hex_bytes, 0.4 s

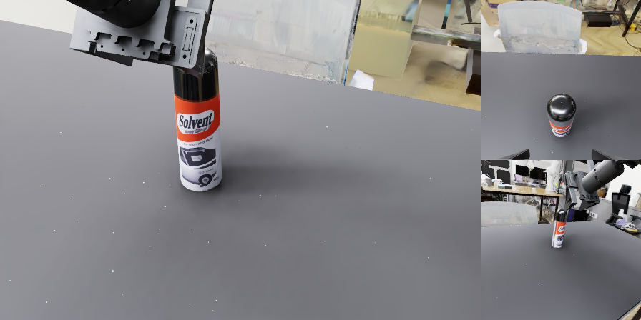R -77 287 522, 26 61 75, 95 0 -33, 74. Camera 495, 0 61 79, 100 0 0

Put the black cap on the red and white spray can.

8138027F57FF812800001
